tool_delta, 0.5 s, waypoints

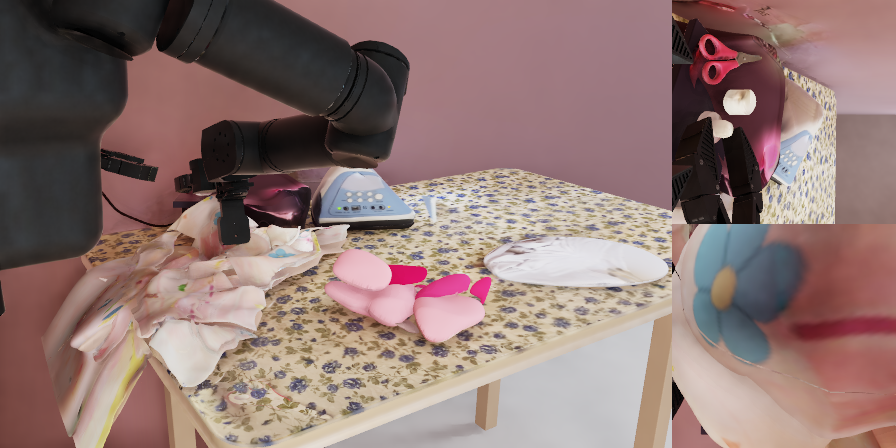R -256 333 1241, -34 35 87, -93 0 -36, 51. L -348 295 1204, 77 37 52, 56 1 -83, 72. Camera 455, 0 32 95, 100 0 0

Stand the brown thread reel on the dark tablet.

R480498406500499499501 L500500500500500500501
